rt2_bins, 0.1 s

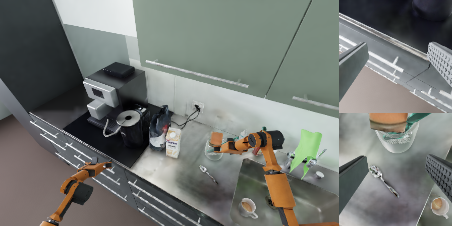R 566 -278 369, 47 3 -88, -5 -100 -6, 71. L 558 381 283, 74 -1 -68, 1 -100 2, 73. Base. Camera 55 0 1098, 75 1 -66, 1 -100 0

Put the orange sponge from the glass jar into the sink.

0 135 130 133 129 126 128 1 128 128 128 128 128 128 0 128 128 128
